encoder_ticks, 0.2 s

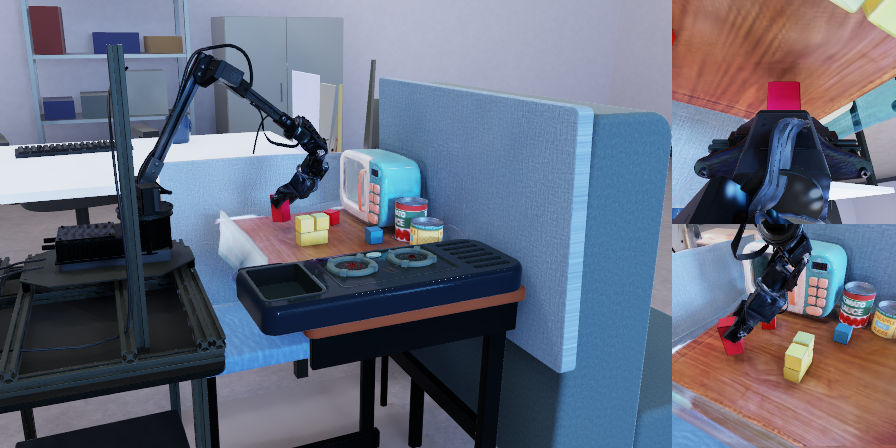R joints 13 29 9 36 73 49, 295 154 63, -37 48 -79, -81 -59 3, 29. Camera -51 -1144 421, 32 90 -29, 94 -34 0
2191,2380,2146,2456,2879,2608,29

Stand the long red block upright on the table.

2154,2411,2122,2506,2941,2543,0
